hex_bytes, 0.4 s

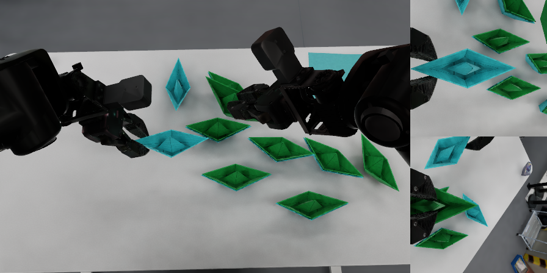R 59 643 371, -50 74 45, 68 1 74, 16. L -136 730 316, 40 91 2, 3 0 -100, 21. Camera 857, 0 91 42, 100 0 0

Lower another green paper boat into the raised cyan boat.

8202AB82EBA180A40DDC68BA8FC8526E17EFA81CE9
